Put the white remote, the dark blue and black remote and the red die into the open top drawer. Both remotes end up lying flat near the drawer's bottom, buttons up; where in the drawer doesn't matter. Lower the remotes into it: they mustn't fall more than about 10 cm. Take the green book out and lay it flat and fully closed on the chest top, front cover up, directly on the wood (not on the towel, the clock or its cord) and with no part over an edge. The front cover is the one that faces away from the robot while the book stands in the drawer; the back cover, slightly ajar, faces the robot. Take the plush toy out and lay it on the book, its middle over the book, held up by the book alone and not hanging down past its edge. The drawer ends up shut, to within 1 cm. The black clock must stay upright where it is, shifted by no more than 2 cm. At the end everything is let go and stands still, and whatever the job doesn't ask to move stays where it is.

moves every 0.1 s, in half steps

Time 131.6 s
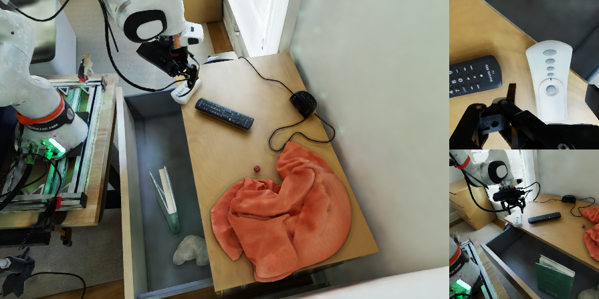C562 R469694420504600495426506567079e395546388

R510520525509486506500
R510518525508488504500
R509518523508490504500
R509518523506490505500
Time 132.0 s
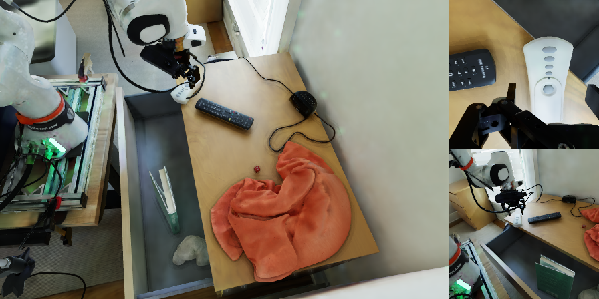C562 R470697422502600497422503562079e399547388

R509516523506490505500
R509512520505492504500
R510506518504496502500
R509502516
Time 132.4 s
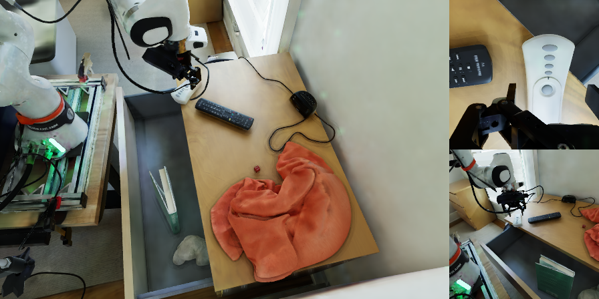C562 R470699423501600498420502560079e401548388

R507500514
R506498513
R506498513
R505498511
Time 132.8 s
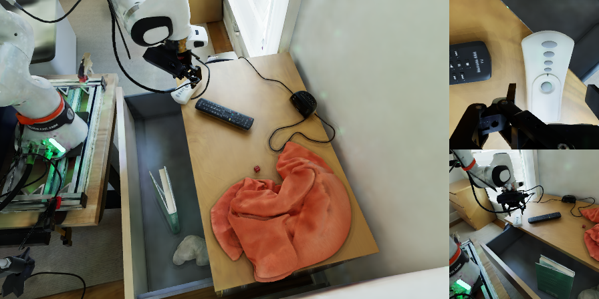C562 R470699424501600499419501559079e402548389

R505500507
hold
hold
hold
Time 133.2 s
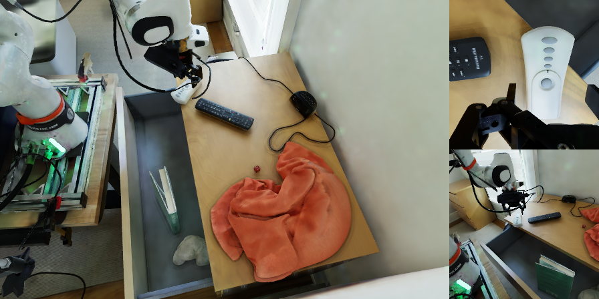C562 R471699425501600500419501559079e402548389

hold
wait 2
R499528498
R501558497
R499574496
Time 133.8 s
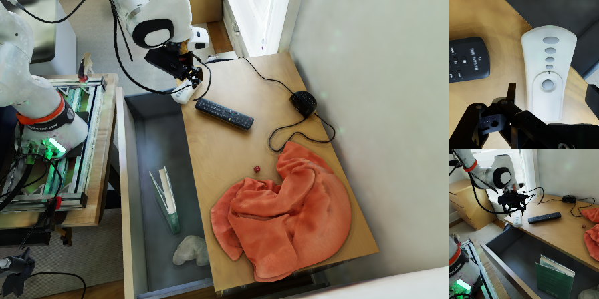C562 R471701425501600500420500559079e404549389

R499568496
R501552497
R503526501497500499460
R504508502499500498460
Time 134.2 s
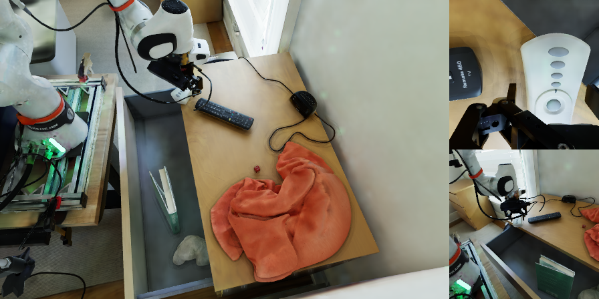C562 R470710424499600501419498559078e413553390

R506498501498500497460
R502494499498500497460
R502494499498500497460
R501496497498500497460
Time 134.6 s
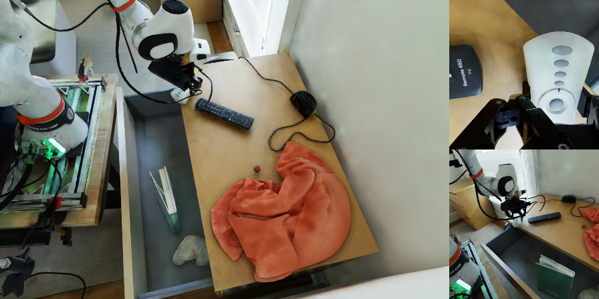C562 R471711425499600501419499559051e413553390

R501496497498502497460
R501496497
R499496496
R499496496
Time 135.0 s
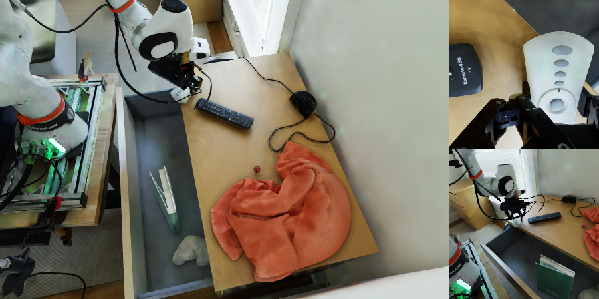C562 R471710425500600500420500560051e413553390

R499496496
R498472497
R498450497
R496420498
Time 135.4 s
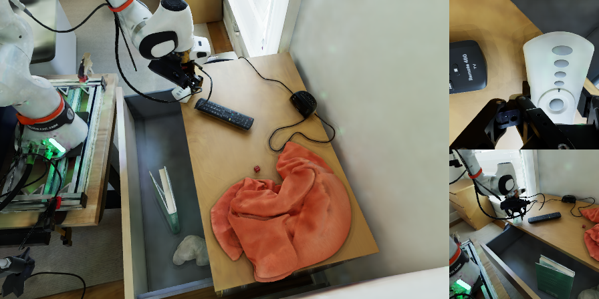C562 R472708425501600501420501560051e411552390

R491396497
R485414496
R481440496
R478472496
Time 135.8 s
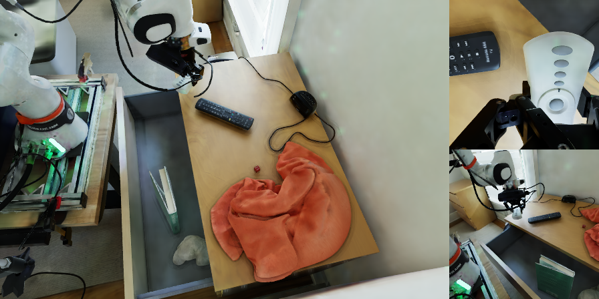C562 R474696425503600499420503560051e401548388

R476494497502498506490
R478502500503498508490
R487500502502498506490
R493496505
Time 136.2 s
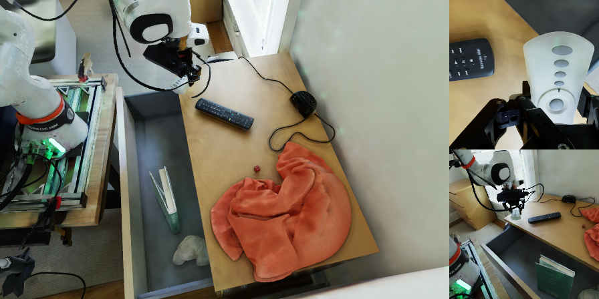C562 R471697424501600500420501560051e400547388

R499494503
R501494502
R503494501
R503496501
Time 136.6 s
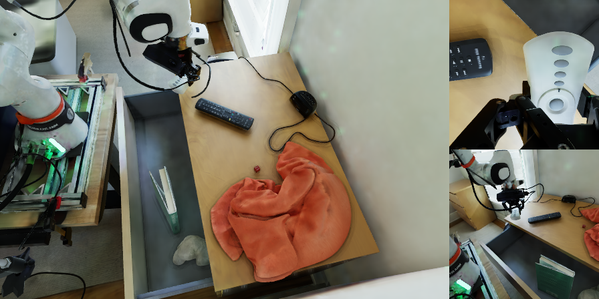C562 R471696424500600500420500559051e399547388

R503498501
hold
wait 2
R471502493501488504490
R442502487500476507490
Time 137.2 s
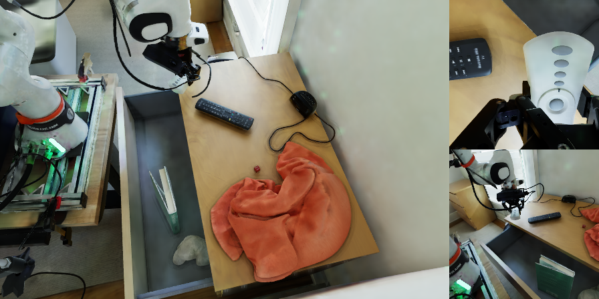C562 R469696424499600500418499557051e398547388

R437502483502474506490
R422500476499472506490
R412498471499468506490
R415498472499468506490
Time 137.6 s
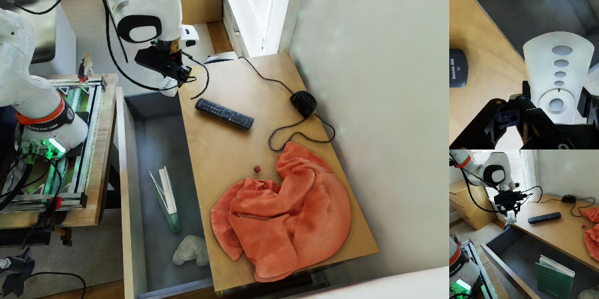C562 R459697422494600501410494544051e393545388

R411502469499466506490
R407506472499466506490
R410510475499468506490
R419530481499472506490
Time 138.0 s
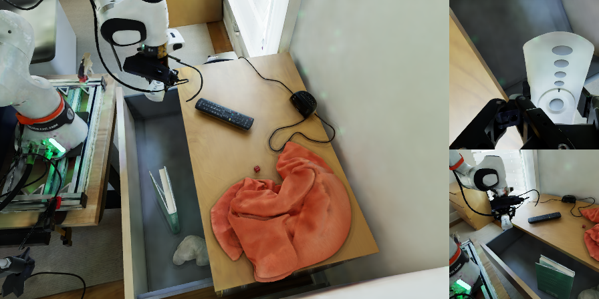C562 R446699418489599499405490528051e387544389

R428550484499476503490
R436568488499478503490
R458558495501486502490
R470574502503490501490
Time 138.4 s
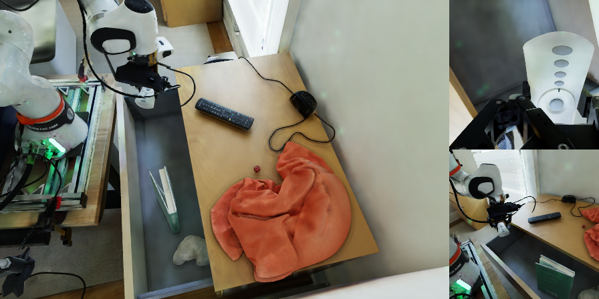C562 R438704415487599497403488520051e388544389

R482588505502494499490
R485604506502494499490
R486592505
R483598507
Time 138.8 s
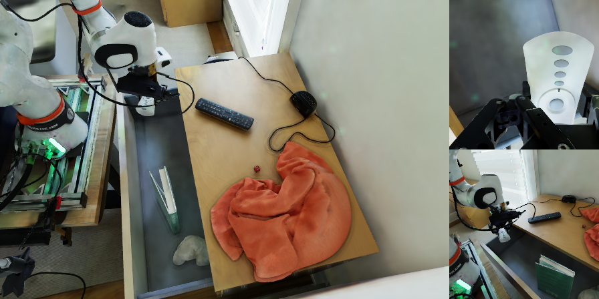C562 R436714414488599497402489517051e402548390

R487602509
R489608512
R492590513
R489596512
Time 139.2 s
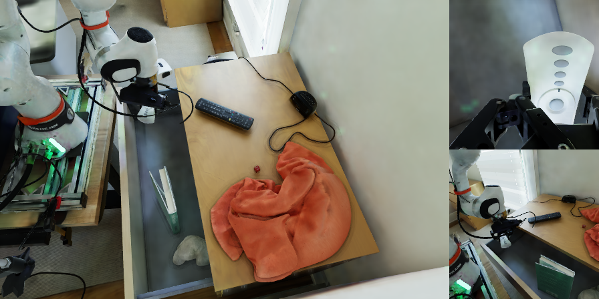C562 R434727414487599498402487517051e418558396

R490602510
R489610505
R488594504
R487600502
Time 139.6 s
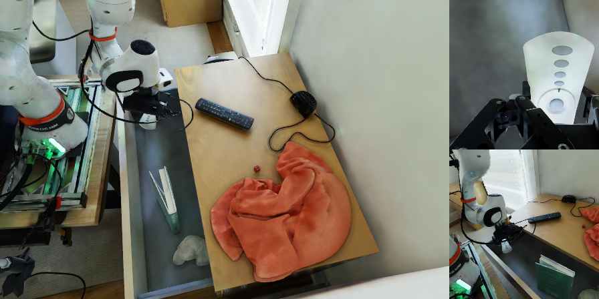C562 R433737414487599498402487517051e428567402

R487604502
R487606502
R486592500
R486586500
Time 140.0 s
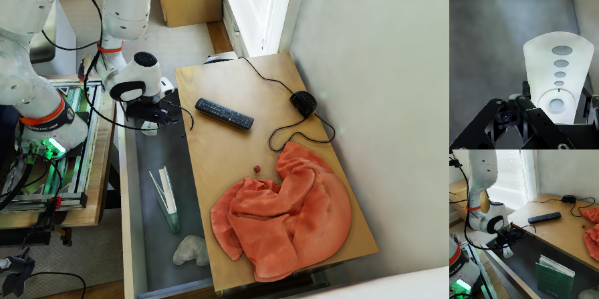C562 R432749415486599498402487517051e436579407

R486576500
R487568499
R489560498
R488552496
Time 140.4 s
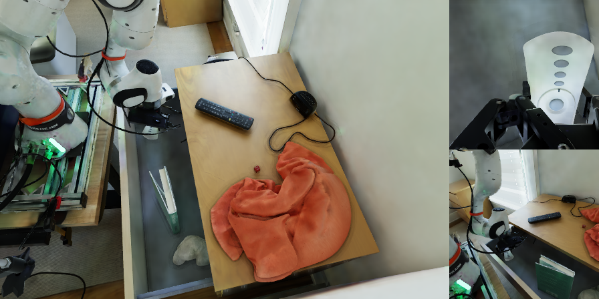C562 R431758415486599498402487517051e441589410

R488546496
R488540496
R487536495
R487536495
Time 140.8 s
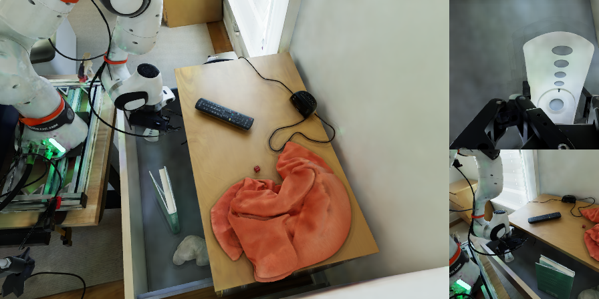C562 R431762415486599498402487517051e442594411

R487536495
R487530495
R488526494499500498518
R488520494499500498518
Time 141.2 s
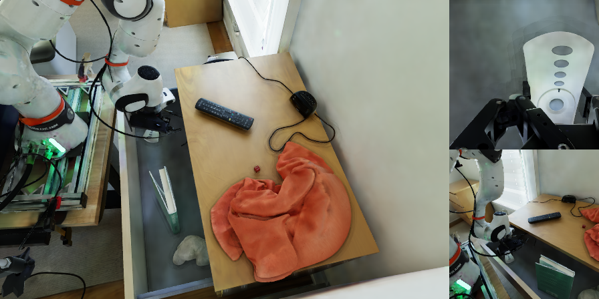C562 R431764415486599498402486517051e443596412

R488516494499500498518
R488514494499500498513
R488514494
R487514495
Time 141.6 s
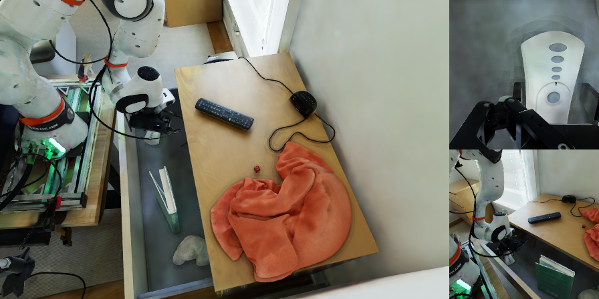C562 R430765414486599498402487517068e443597413

R489512498
R493508500
hold
R504498502
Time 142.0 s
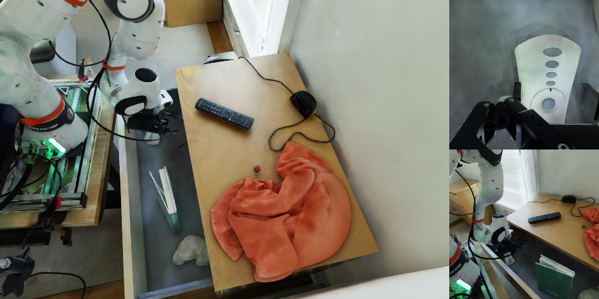C562 R429766414487599498402487517068e443599415

R506496501
R503496501
R502496499
R500496500
R500496500
R500496500
R500496500
R500496500
R500496500
R500496500
R499496498
R499496498
R499496498
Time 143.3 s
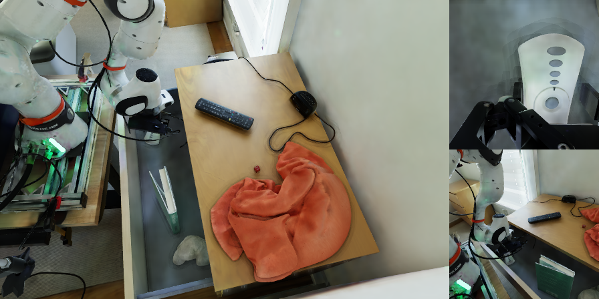C562 R430766414487599498402488517068e443599415

R497496499
R497496499
R496496501
R494498499
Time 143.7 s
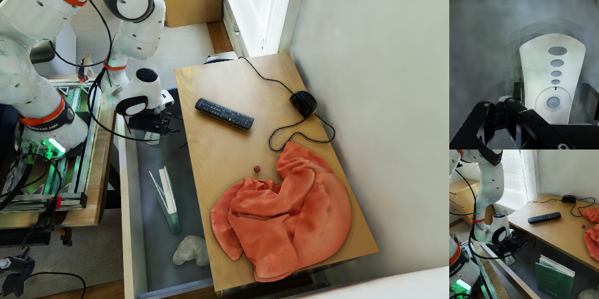C562 R430766414487599498402488518068e443599414

R494498499
R496498501
R496498501
R496498501
hold
